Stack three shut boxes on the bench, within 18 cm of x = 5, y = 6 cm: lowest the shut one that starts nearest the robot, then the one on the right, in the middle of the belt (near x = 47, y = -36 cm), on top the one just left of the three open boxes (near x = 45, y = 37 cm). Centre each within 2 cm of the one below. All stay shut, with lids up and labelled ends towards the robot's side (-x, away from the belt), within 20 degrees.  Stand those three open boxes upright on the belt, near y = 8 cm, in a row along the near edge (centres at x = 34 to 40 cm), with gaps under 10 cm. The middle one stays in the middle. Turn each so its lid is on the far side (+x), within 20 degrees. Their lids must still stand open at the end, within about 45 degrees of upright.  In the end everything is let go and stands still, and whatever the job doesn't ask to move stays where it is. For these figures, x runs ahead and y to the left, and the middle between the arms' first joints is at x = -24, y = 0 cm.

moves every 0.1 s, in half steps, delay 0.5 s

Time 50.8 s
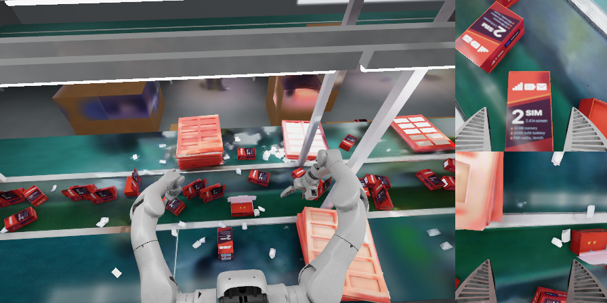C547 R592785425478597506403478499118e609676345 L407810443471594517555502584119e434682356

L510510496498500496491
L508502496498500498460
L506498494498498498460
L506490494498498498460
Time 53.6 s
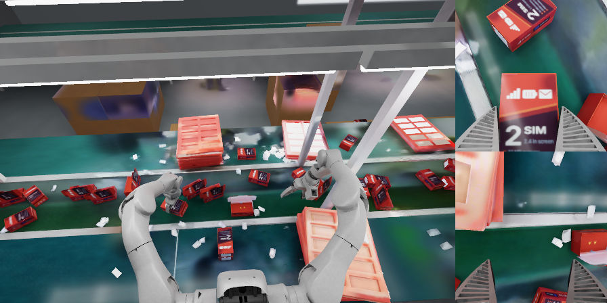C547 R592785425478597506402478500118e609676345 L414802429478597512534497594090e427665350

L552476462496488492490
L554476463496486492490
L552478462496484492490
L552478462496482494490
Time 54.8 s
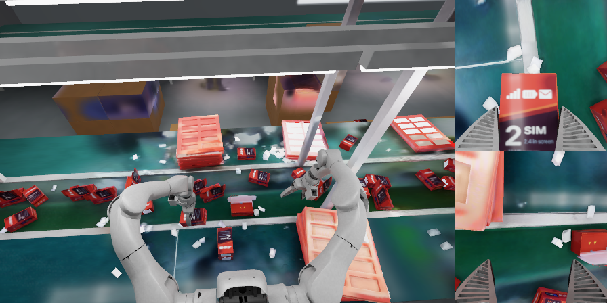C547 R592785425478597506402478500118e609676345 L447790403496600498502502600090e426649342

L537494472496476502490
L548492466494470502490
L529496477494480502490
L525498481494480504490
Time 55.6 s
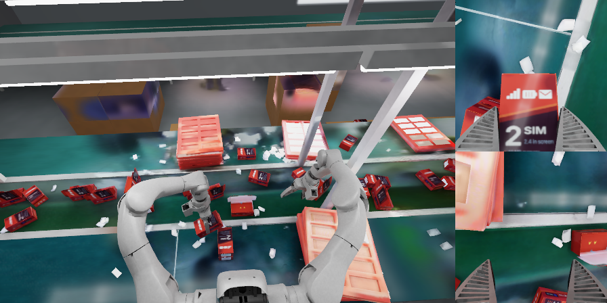C547 R592785425478597506402478500118e609676345 L466784388501599488467512594090e432647343

L533500478494466508490e566488501
L529502481494468508490e574484498
L534496494498468508490
L530498495496466510490
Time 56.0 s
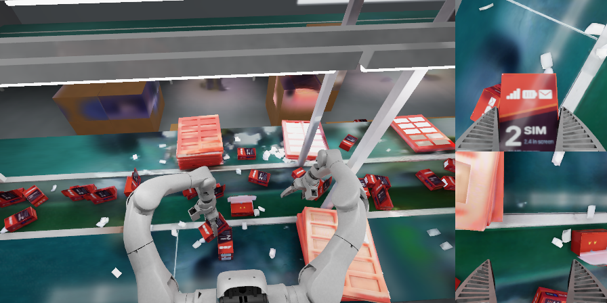C547 R592785425478597506402478500118e609676345 L474783381504598482444517581090e439648345

L524502493496468510490
L520504493496468510490
L520506495495466512490
L516508497495468512490
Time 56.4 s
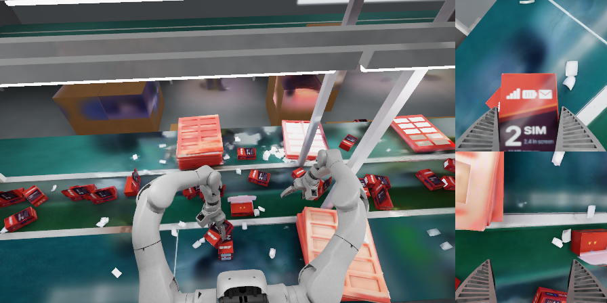C547 R592785425478597506402478500118e609676345 L481783374505597476424519562090e450647346

L514510497495468512490
L510510498495468512490
L508512498497468514490
L504514498495468514490e504516508
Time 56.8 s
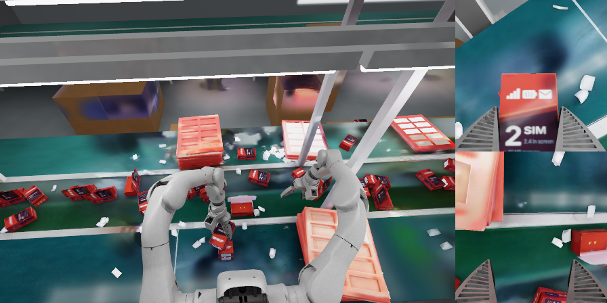C547 R592785425478597506402478500118e609676345 L486783370506596472409517539090e461648345

L500516500495470514490e485516515
L498520500496478508490
L496520500498490504490
L498516500500496504490
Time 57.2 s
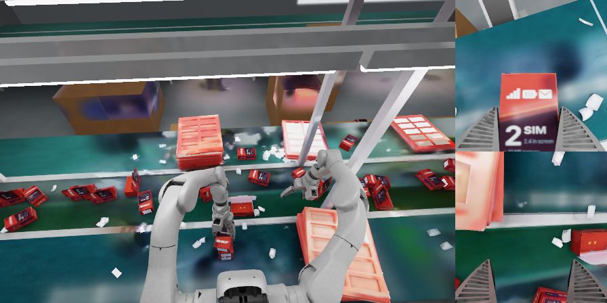C547 R592785425478597506402478500118e609676345 L489785368507595469402511514090e469651345

L498514500500496504490e477510513
L498514500e469510515
L494516500498496502490
L492514498
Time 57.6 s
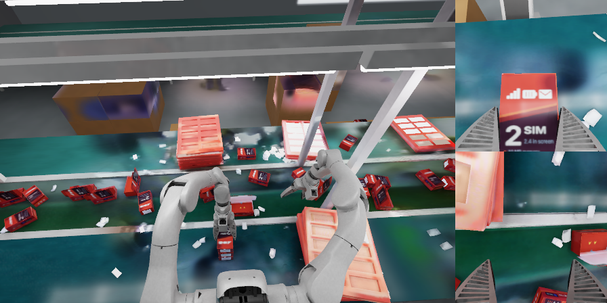C547 R592785425478597506402478500118e609676345 L490788368506594468400506498090e468653346

L498510500
L498506500
L498504500
L498504500
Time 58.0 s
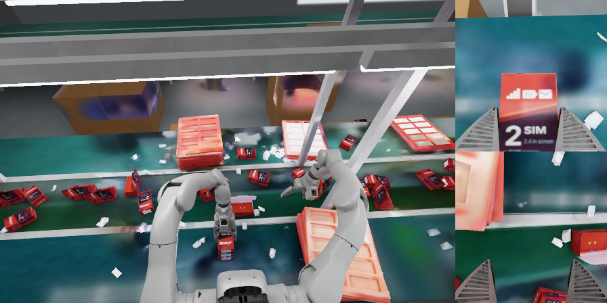C547 R592785425478597506402478500118e609676345 L490790368505594467400504496090e466655348

L498504500
L498504500
L498504500
L498504500
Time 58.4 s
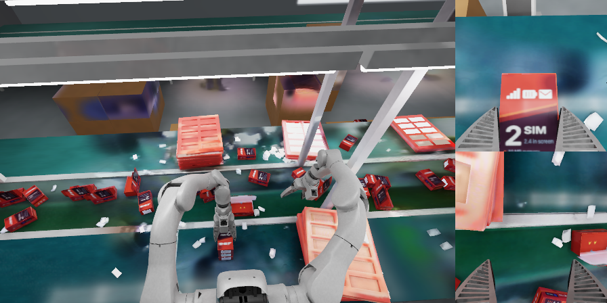C547 R592785425478597506402478500118e609676345 L490791368505594467400504495090e465656348

L498504500
L498504500500498500524
L498504500500498500524
L498504500500498500521
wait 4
L500476508
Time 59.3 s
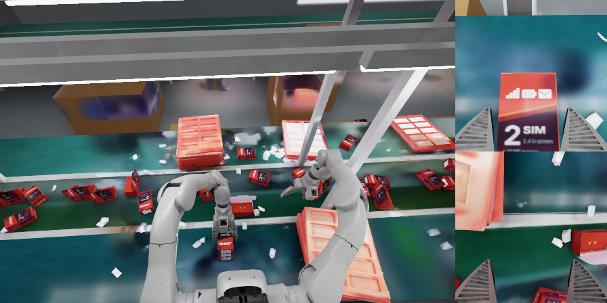C547 R592786425478597506402478500118e609676345 L490791368505594467400504495111e465656348

L499450516
L497436524504506498500
L499436526508512496500
L493456526514522493460e465460484
L489474525519528489460e451460486
L485482527519528489470
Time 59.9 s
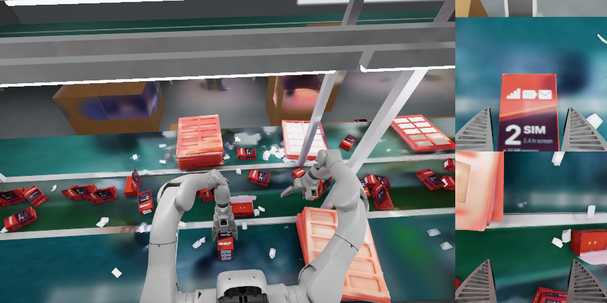C547 R592786425478597506402478500118e609676345 L490787368505594467400504494111e464654348

L484484531520530491495
L478486537520530491500
L474488541520530493500
L468490546522528495500
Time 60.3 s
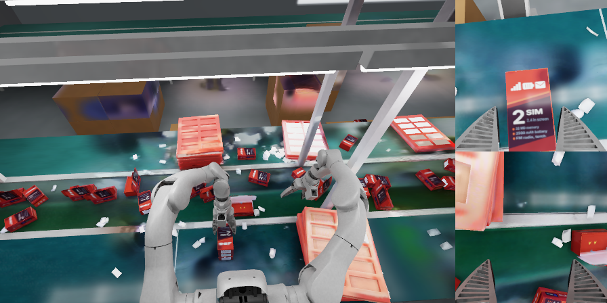C547 R592786425478597506402478500118e609676345 L489779373506596474401509509068e460647345

L466492550522528497500
L459494554522528499500
L457498558522526501500e440504493
L472498539514516501500e456506496
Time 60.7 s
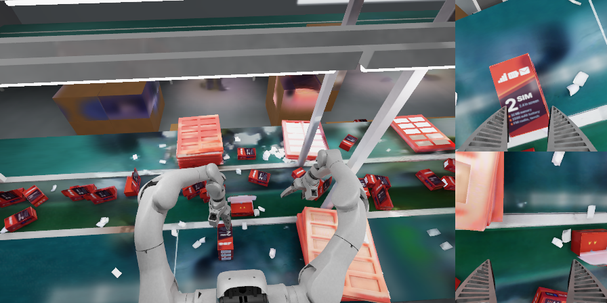C547 R592786425478597506402478500118e609676345 L484777380507599486406512532062e450642342

L470502535512514501500
L458502548516518505500
L458502548514516505500
L462504548514516503500
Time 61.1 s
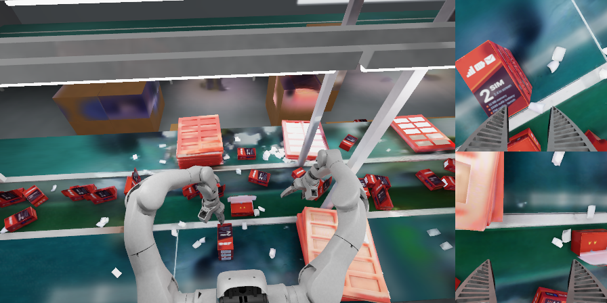C547 R592786425478597506402478500118e609676345 L476776392506600501415505553062e440641341

L455506552514516505500
L455506554512514505500
L455506556512512505500
L453506558512510505500e472520505
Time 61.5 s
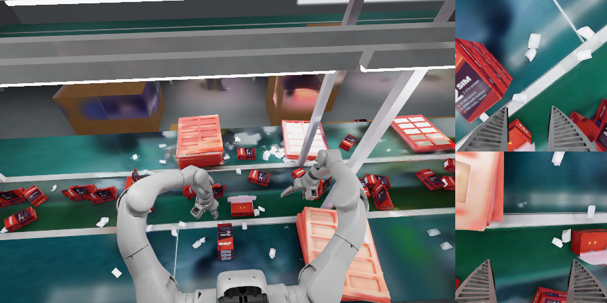C547 R592786425478597506402478500118e609676345 L469777400505599510421498562062e433642340

L453506556510510504500e474522505
L451508554508508504500
L451508556508508504500
L453506558508508502500
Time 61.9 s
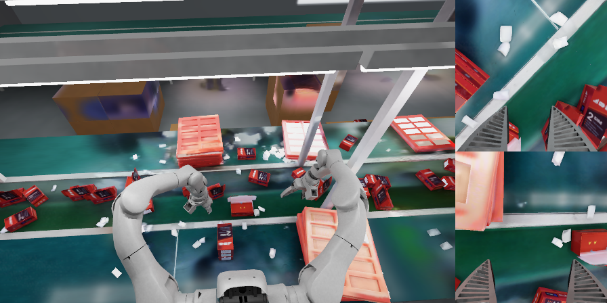C547 R592786425478597506402478500118e609676345 L460778411503598519429489569062e428645340

L455506558506506502500
L455508560506506502500
L457508560506506502500
L457508560504506502500
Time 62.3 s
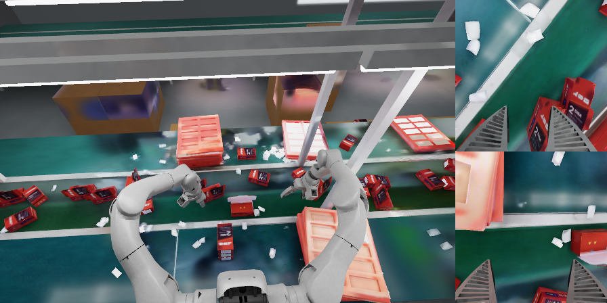C547 R592786425478597506402478500118e609676345 L451779423502597525434482573062e425649342

L459508558504506500500
L465508552504504500500e503530516
L474506537
L481510529500502500500
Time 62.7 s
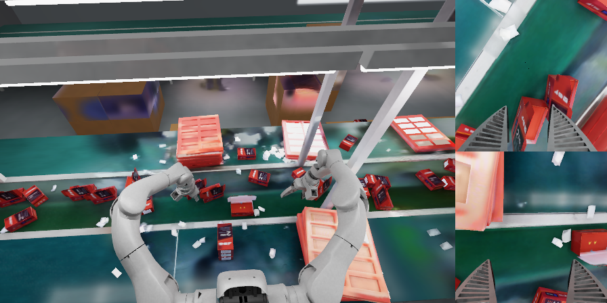C547 R592786425478597506402478500118e609676345 L442781434502596528438479575062e424652344

L483510529498504498500
L485510527
L487508523500502500500
L489506517500504500500
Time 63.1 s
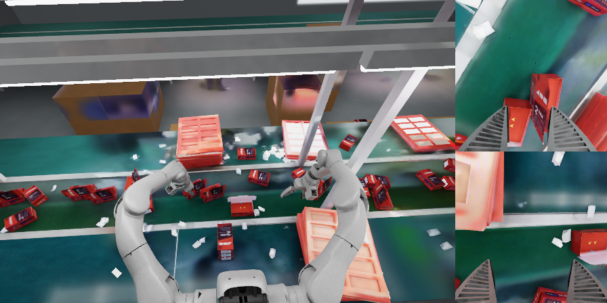C547 R592786425478597506402478500118e609676345 L435782443503595530440478577062e426657347

L491506516
L491504514500502500500
L493504512
L491502512500500500500
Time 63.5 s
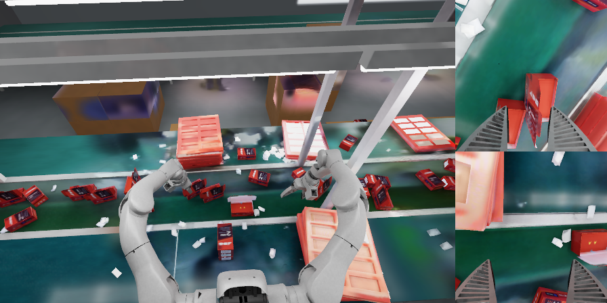C547 R592786425478597506402478500118e609676345 L433784448506596528440480578062e427661349

L493502512
L493502512500502500500
L496500508
L496500504
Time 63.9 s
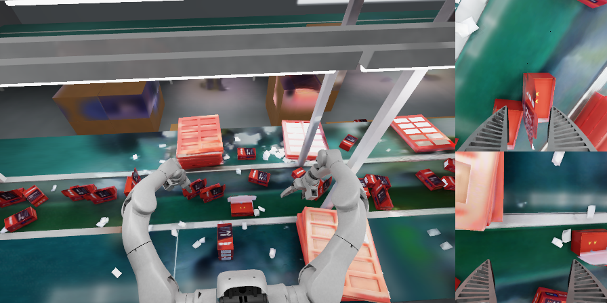C547 R592786425478597506402478500118e609676345 L431786450507596528441481579062e429664351

L496500504
L496498504
L496498504
hold
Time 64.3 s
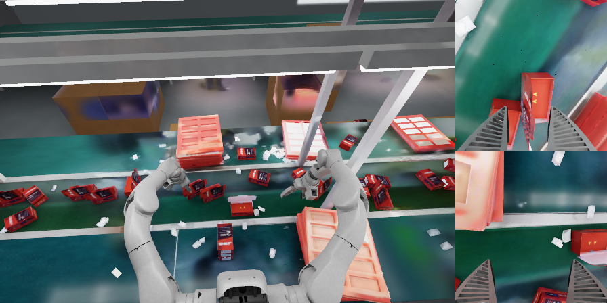C547 R592786425478597506402478500118e609676345 L431786452508596527441483579062e430666351

hold
hold
hold
L506528508500504500500
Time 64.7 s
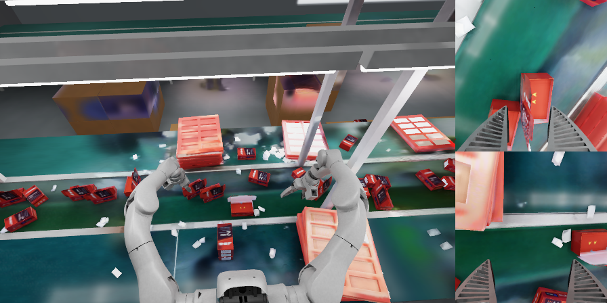C547 R592786425478597506402478500118e609676345 L430786452508596527441482579062e430667352

L509554514500506500500
L520572505498506500500
L526574497498506500500
L524564495500506500500
L520562501
L518568507
L514554505
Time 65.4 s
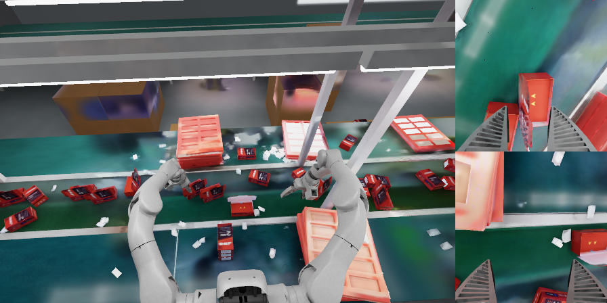C547 R592786425478597506402478500118e609676345 L431794454508596527444482581062e432673354

L510546504498500500492
L508542510500500500492
L510540508500500500484
L508532504500500500488
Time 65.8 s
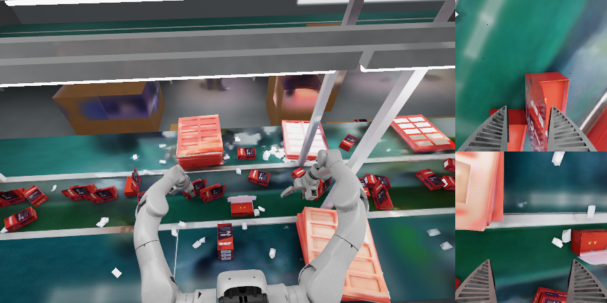C547 R592786425478597506402478500118e609676345 L435807455509596527446482582062e436682356

L506518502500500500460
L504506498498500498460
L504500500500500498480
hold
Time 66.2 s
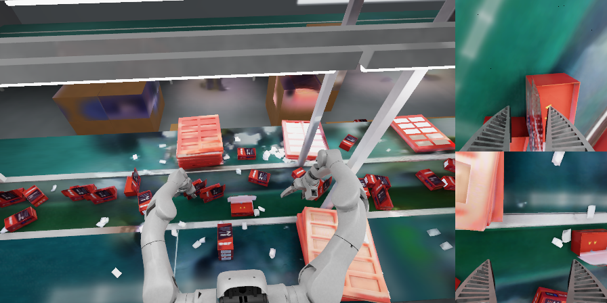C547 R592786425478597506402478500118e609676345 L436815457509596527446482582046e441691358

hold
hold
L494488506
L485474511
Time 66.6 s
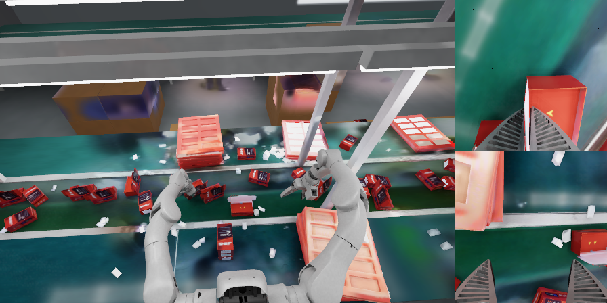C547 R592786425478597506402478500118e609676345 L437817457509596527446482582003e444695358

L477454517
L475440521
L477430521
L477426519
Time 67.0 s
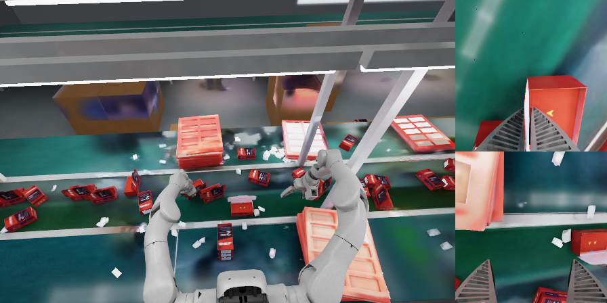C547 R592786425478597506402478500118e609676345 L437817457509596527446482582003e443694358

L483452513
L492482506
L496496502
L496496502
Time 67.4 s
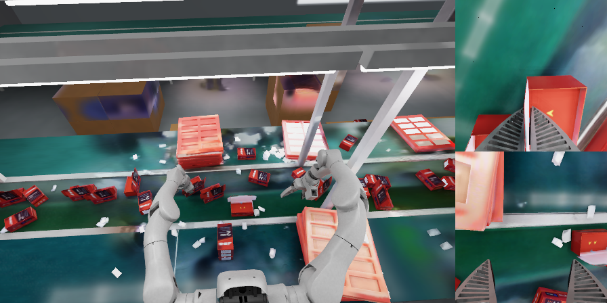C547 R592786425478597506402478500118e609676345 L433807460510596527446482582003e443692358

L496496502
L496496502
L496498502
hold
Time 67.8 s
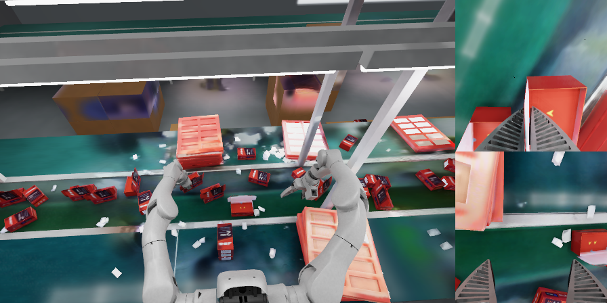C547 R592786425478597506402478500118e609676345 L432801461510596527446482583003e442688358

hold
hold
hold
L497506488500484498498
L491510476500468496498
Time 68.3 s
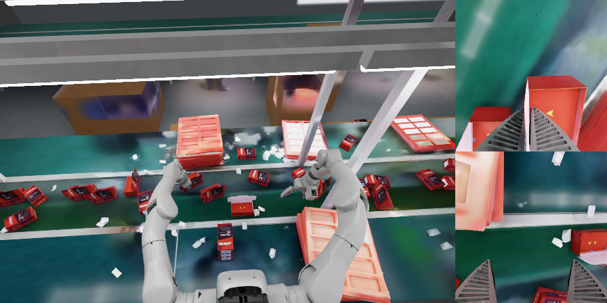C547 R592786425478597506402478500118e609676345 L431801461509596527446482582003e441687358

L492506468500462494498
L489506469500462494498
L489506469500462492498
L489508469500462492498
L487508469498462494498
L489510469498462494498
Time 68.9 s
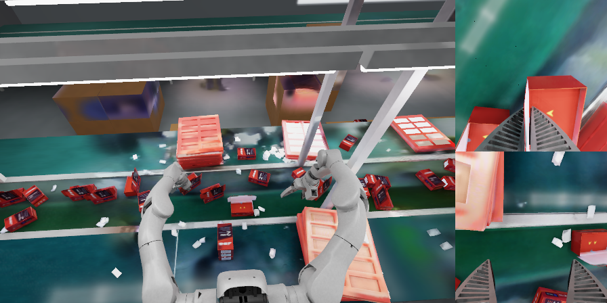C547 R592786425478597506402478500118e609676345 L430803457506595529432482571003e437683356

L491512470498462492498
L491514470496462492498
L491514474496462494498
L493514476496462494498
